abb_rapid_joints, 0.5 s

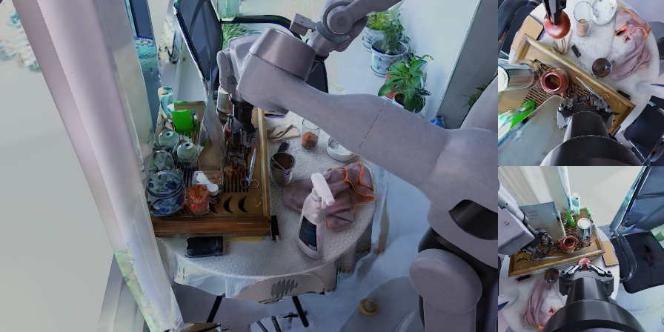R joints 61 69 -115 91 138 -25 10, 596 -75 178, 37 21 -91, 50 -87 0, 12. L joints -44 -77 103 -64 -40 23 60, 580 112 107, 0 7 -100, -97 26 2, 45. Camera -17 713 974, 46 -49 -74, -73 -69 0
T_ROB_R: MoveAbsJ [61.2,68.8,-115.0,90.7,137.6,-25.0,10.4], vmax, fine, tool0;
T_ROB_R: g_MoveTo 11.8;
T_ROB_L: MoveAbsJ [-44.0,-77.0,102.7,-64.1,-39.5,22.8,60.3], vmax, fine, tool0;
T_ROB_L: g_MoveTo 44.9;

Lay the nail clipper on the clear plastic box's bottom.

T_ROB_R: g_MoveTo 5.3;
T_ROB_L: MoveAbsJ [-44.9,-76.5,102.1,-65.0,-39.2,23.2,60.2], vmax, fine, tool0;
T_ROB_L: g_MoveTo 39.1;
